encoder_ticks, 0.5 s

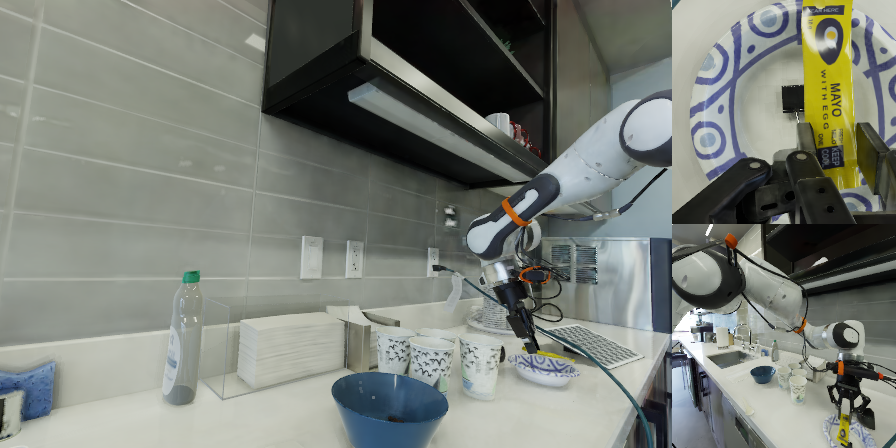R joints -30 34 -1 -87 -14 104 -31, 507 -370 75, -37 -7 -92, -11 99 -3, 24. Camera 221 560 277, 75 -66 9, -67 -74 6
1705,2430,2041,1062,1890,3228,1700,24

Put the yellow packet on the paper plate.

1698,2481,2043,1093,1889,3253,1677,0
